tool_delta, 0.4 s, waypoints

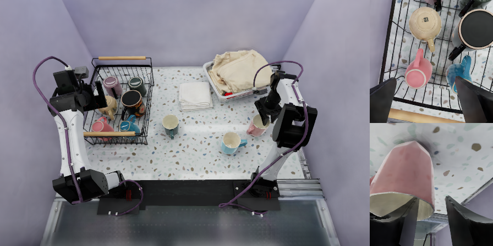R 388 862 486, -1 100 -3, 94 2 35, 42. L -389 688 476, -16 72 67, 97 0 22, 85. Camera 957, -1 87 49, 100 1 0

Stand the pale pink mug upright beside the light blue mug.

R500500506498502500458 L500500500500500500501
